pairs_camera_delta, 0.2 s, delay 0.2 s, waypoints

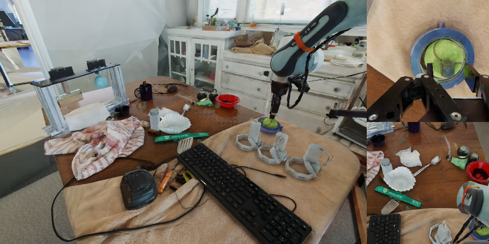R 422 -36 888, 2 86 51, -38 48 -79, 42. Camera 522, -2 -86 -51

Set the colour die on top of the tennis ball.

position x=-1 y=-29 z=-18 rotation rx=+0.0 ry=-0.4 rz=-0.1 grip=+19
